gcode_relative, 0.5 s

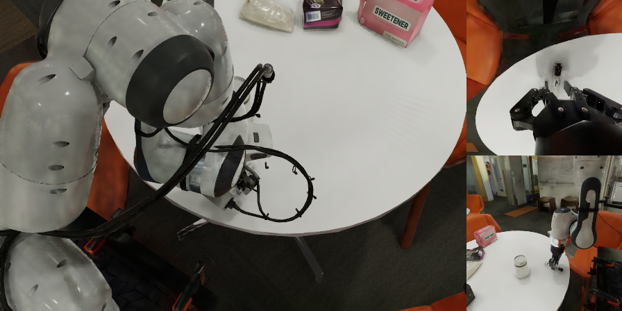R 420 -40 20, 10 -1 -100, 13 99 0, 45. Camera -85 -378 1162, 42 28 -86, 56 -83 0

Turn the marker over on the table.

G91 G1 X-0.1 Y-0.4 Z-1.5 A0.0 B0.0 C0.0 S46.2
